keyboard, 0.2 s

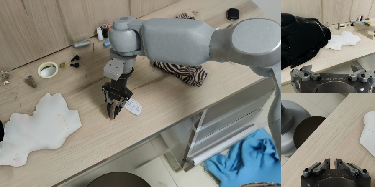R -90 944 464, -19 92 -35, -91 -3 41, 15. L -398 773 23, -6 59 81, 100 -2 9, 101. Camera 977, 0 87 50, 100 0 0

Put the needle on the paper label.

R> w4 e8 x1
